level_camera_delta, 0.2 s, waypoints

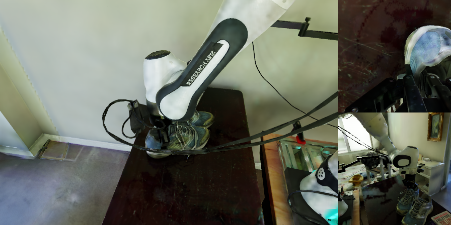R -19 577 455, 4 99 -10, -23 11 97, 14. Camera 642, 0 67 74, 100 0 0

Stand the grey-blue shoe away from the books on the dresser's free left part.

R500500500500500500486
